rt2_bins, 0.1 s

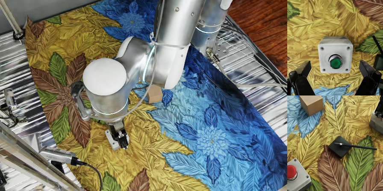R 563 251 82, 0 0 -100, 1 -100 0, 91. Camera 641 545 987, -24 -39 -89, -88 47 4

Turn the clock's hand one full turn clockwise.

0 128 128 133 128 128 128 1
